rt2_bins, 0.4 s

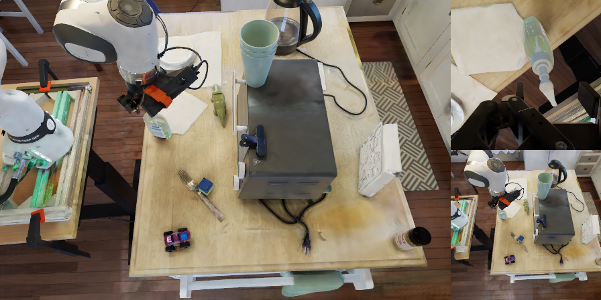R 365 -9 186, -19 18 -97, -71 -71 1, 63. Camera 562 -500 832, 1 45 -89, 100 -8 -2

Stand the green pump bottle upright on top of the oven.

0 127 129 108 128 128 128 76
